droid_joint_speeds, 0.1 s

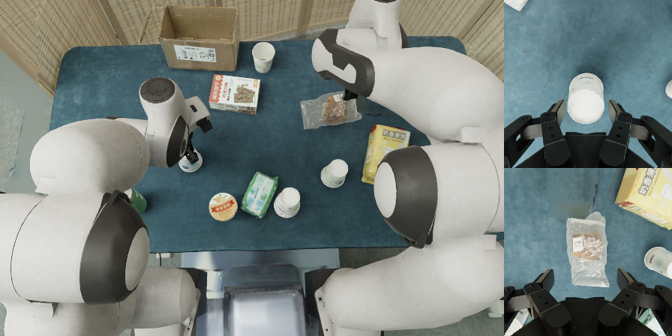R joints 3 9 -1 -124 0 133 39, 555 -234 181, -1 0 -100, -99 -14 1, 85. L joints 2 -4 -9 -158 -1 153 5, 390 204 99, 0 0 -100, -83 -55 0, 58. Camera 17 15 1063, 31 0 -95, 0 -100 0

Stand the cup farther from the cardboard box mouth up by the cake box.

[0.00, 0.00, 0.00, 0.00, 0.00, 0.00, 0.00, 0.00, 0.00, 0.05, 0.00, 0.00, 0.02, 0.06, -0.01, 0.32]
